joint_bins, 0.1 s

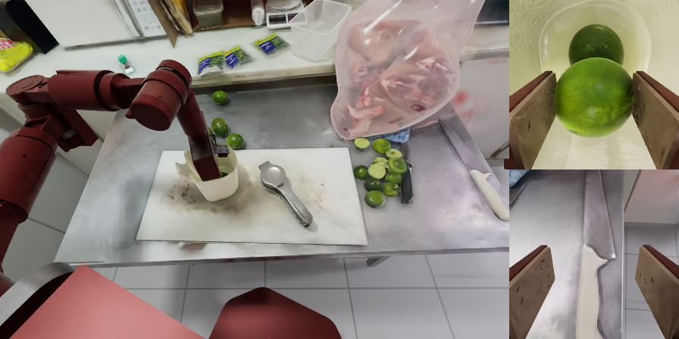R joints 157 -73 -89 -70 33 92 -29, 679 -341 119, 56 30 -77, 48 -88 0, 49. L joints -3 54 -5 -114 -84 93 -28, 418 319 87, 0 0 -100, -75 -66 0, 40. Base. Head 25 58. Camera 173 34 611, 46 30 -84, 42 -90 -9

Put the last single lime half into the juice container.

128 128 128 128 128 128 128 165 128 128 128 128 128 128 128 186 128 128 128 128 128
